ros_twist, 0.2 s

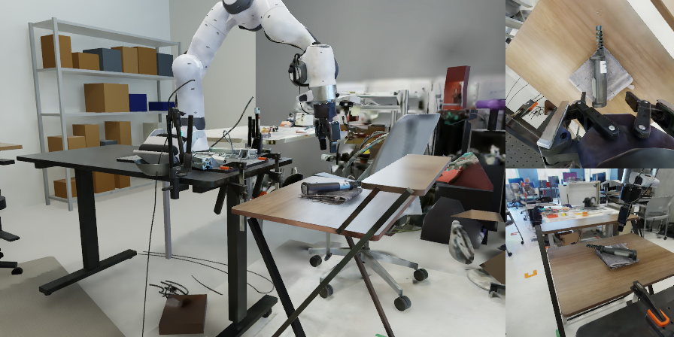R 620 15 162, 9 10 -99, 74 -67 0, 80. Camera 1121 -1170 320, -56 81 -17, 82 57 0

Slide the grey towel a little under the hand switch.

twist: {linear: {x: 0.007, y: -0.001, z: -0.010}, angular: {x: 0.00, y: 0.00, z: 0.00}}
gripper: {position: 0.080}
